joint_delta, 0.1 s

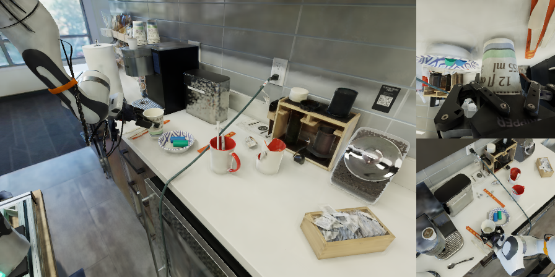R joints 25 10 1 -136 -120 141 146, 579 191 74, 84 -18 -51, 20 98 0, 81. Camera 242 -586 515, 53 65 -54, 78 -63 1

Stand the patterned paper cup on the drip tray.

R498456500486531518459501
